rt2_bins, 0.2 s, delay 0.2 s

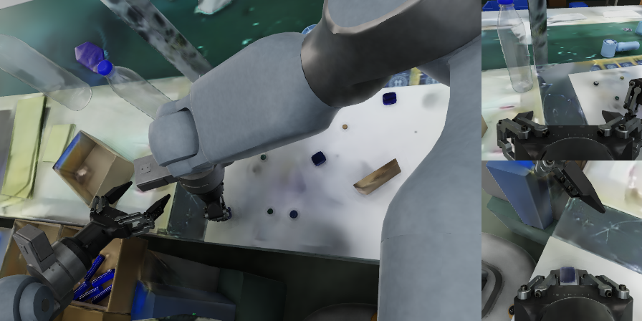R 286 217 32, -14 31 -94, 91 40 0, 23. L 307 333 118, 80 -18 -57, -21 -98 2, 103. Camera 148 -204 718, 30 48 -82, 17 -88 -45

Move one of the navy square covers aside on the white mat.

0 128 128 128 129 127 129 162 136 141 132 125 135 154 39
